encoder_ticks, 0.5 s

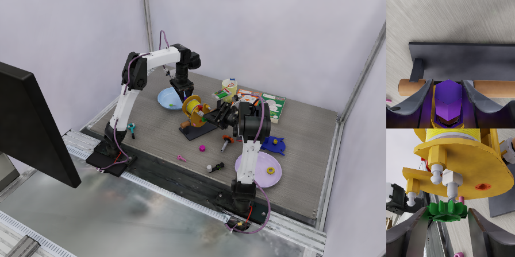R joints 21 98 35 51 -53 50, 285 -28 145, 26 96 -13, 46 -24 -85, 40. L joints -21 122 114 -82 -5 -82, 370 138 131, 3 7 -100, 88 -48 -1, 24. Camera -623 -412 1006, 65 33 -69, 45 -89 0
2289,3159,2442,2627,1450,2618,40,1806,3437,3347,1114,1992,1109,24

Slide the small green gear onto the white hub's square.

2265,3136,2398,2646,1441,2615,0,1798,3437,3344,1113,2042,1106,0
